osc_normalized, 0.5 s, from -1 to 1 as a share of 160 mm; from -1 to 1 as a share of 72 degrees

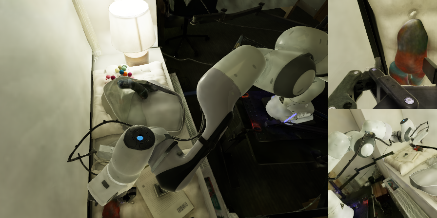R 820 387 121, 41 31 -86, -91 7 -41, 65. Camera 632 432 756, -3 -55 -84, -100 5 0

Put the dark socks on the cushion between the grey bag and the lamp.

[-0.067, -0.748, 0.390, 0.072, 0.017, -0.266, -0.48]
